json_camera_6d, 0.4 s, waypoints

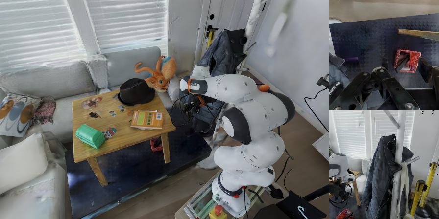R 175 26 1121, -9 79 61, -91 18 -36, 50. Camera 1400, 0 -67 -74
{"arm": {"position": [0.175, 0.026, 1.121], "rotation": [0.393, 0.594, -0.702, -0.915, 0.176, -0.364], "gripper": 0.050}}

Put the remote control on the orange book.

{"arm": {"position": [0.255, 0.135, 1.238], "rotation": [0.013, 0.765, -0.644, -0.971, 0.164, 0.174], "gripper": 0.050}}
